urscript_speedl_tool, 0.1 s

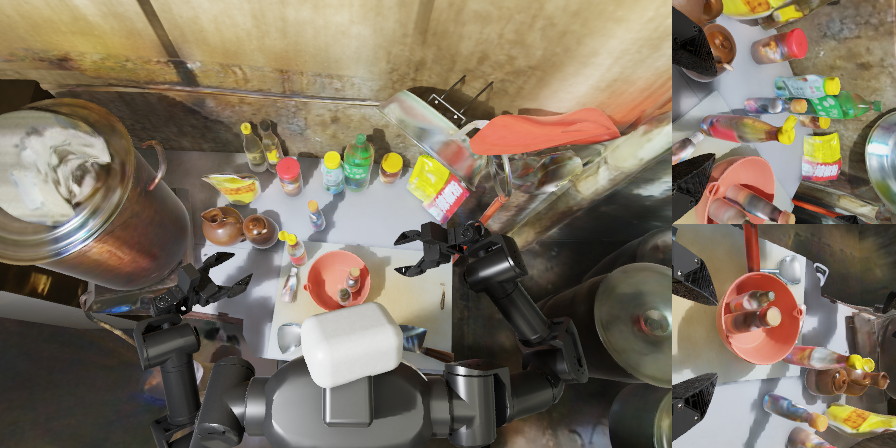R 154 1117 300, -69 72 2, 3 0 100, 68. L -283 1125 282, 63 50 59, 69 -2 -72, 76. Camera 1380, -1 94 34, 100 1 0

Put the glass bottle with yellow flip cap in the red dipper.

speedl(in_tool([0.011, -0.009, 0.007, 0.01, 0.03, -0.02]), a=5) # right
rq_move(63) # right
speedl(in_tool([0.108, 0.045, 0.202, -0.31, 0.05, 0.21]), a=5) # left
rq_move(58) # left
